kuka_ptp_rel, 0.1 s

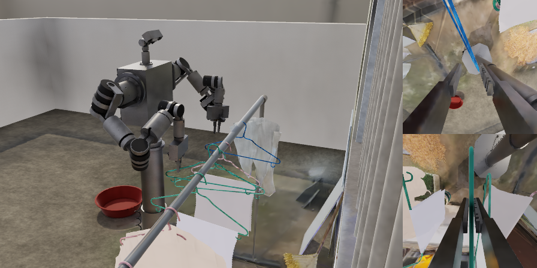R joints 151 -71 28 109 70 -114 75, 313 -322 1383, -3 0 -100, -5 100 0, 7. L joints -132 -92 153 -107 -46 114 -58, 346 175 1412, -1 -15 -99, -44 -89 14, 26. Camera 930 -1742 2125, -31 89 -34, 94 33 0

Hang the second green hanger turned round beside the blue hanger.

R: PTP_REL {A1 0.80, A2 2.05, A3 0.39, A4 1.08, A5 2.66, A6 0.37, A7 -1.22}
R: GRIP(0.0)
L: PTP_REL {A1 -1.63, A2 -0.40, A3 -0.12, A4 1.55, A5 -1.18, A6 -0.03, A7 3.92}
L: GRIP(26.2)
